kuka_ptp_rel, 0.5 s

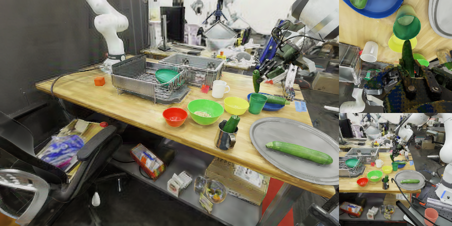R joints -34 34 10 -107 47 133 -121, 629 -162 175, 29 53 -80, -86 51 2, 28. Camera 186 519 444, 74 -39 -55, -45 -89 2

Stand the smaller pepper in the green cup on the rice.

PTP_REL {A1 -0.54, A2 5.08, A3 -0.77, A4 1.66, A5 1.40, A6 1.57, A7 -4.11}
